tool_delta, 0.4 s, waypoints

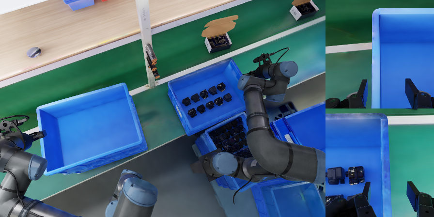R 529 1036 573, -18 89 41, 92 1 39, 53. L -584 868 165, -13 90 42, 95 -1 32, 53. Camera 1270, 0 95 32, 100 0 0

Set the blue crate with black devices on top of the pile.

R500500500500500500501 L540644529500491499499
